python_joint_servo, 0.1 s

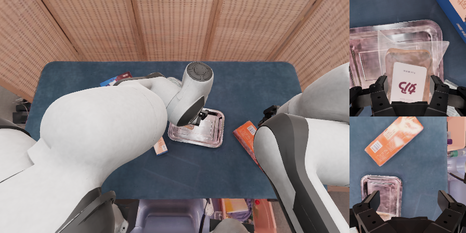R joints 1 -41 -1 -154 0 112 45, 323 -248 306, -1 1 -100, -100 0 1, 85. L joints -39 13 7 -132 -3 145 115, 447 -32 108, 0 0 -100, 18 98 0, 57. Camera 161 2 839, 35 3 -93, 12 -99 1
right.servo_j([0.017, -0.722, -0.014, -2.688, -0.006, 1.951, 0.790])
right.gripper.move(0.085)
left.servo_j([-0.688, 0.233, 0.122, -2.296, -0.046, 2.524, 2.005])
left.gripper.move(0.057)

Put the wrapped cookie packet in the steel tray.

left.servo_j([-0.683, 0.289, 0.116, -2.298, -0.058, 2.582, 2.013])
left.gripper.move(0.056)
